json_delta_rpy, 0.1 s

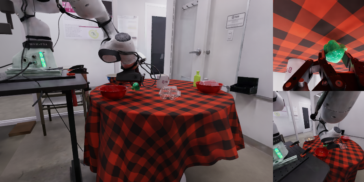R 500 -118 58, 41 50 -76, -77 64 0, 42. Camera 128 -961 248, 39 89 -24, 91 -41 0

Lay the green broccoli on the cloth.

{"arm": {"position": {"x": -0.1, "y": 0.2, "z": -0.9}, "rotation": {"roll": 0.1, "pitch": 0.1, "yaw": -0.1}, "grip": 0.89}}
